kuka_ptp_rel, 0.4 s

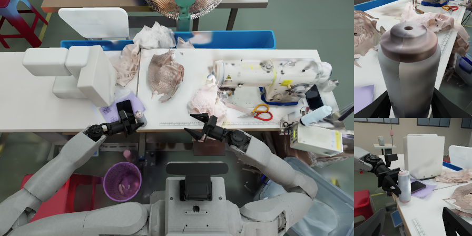R joints -23 -50 26 143 -67 -28 4, 393 4 167, 37 93 3, 93 -37 1, 66. L joints 56 97 -68 -128 77 2 31, 452 242 64, 43 -85 -28, -89 -45 -1, 45. Camera 24 49 1002, 42 1 -91, 0 -100 -1

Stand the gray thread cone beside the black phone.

R: PTP_REL {A1 -0.02, A2 0.00, A3 0.09, A4 -0.02, A5 0.06, A6 0.06, A7 0.00}
R: GRIP(67.7)
L: PTP_REL {A1 -0.84, A2 -0.19, A3 -0.83, A4 0.23, A5 -1.01, A6 -1.30, A7 -0.32}
L: GRIP(30.2)
